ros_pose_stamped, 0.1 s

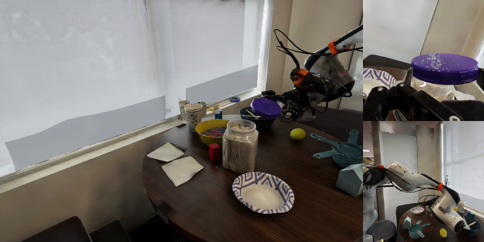R 542 0 183, 22 98 5, 92 -22 33, 86. Camera 299 608 420, 68 -62 -39, -69 -71 -9
pose: {position: {x: 0.5422, y: -0.0005, z: 0.1825}, orientation: {x: -0.459, y: -0.515, z: -0.632, w: 0.353}}
gripper: {position: 0.0857}

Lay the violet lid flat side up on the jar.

pose: {position: {x: 0.5565, y: 0.0299, z: 0.1833}, orientation: {x: -0.502, y: -0.460, z: -0.605, w: 0.413}}
gripper: {position: 0.0761}
